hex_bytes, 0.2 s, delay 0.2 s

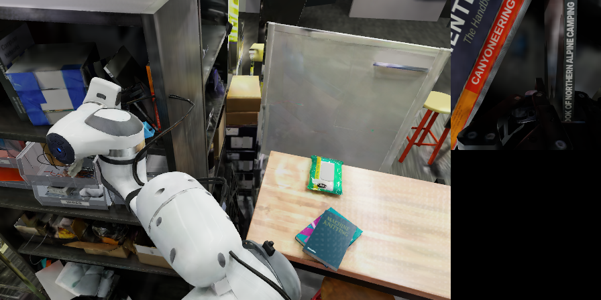R -259 420 750, 17 16 97, -90 44 9, 23. Camera 1052, 0 66 75, 100 0 0

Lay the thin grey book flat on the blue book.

8058087FD800800800BDE
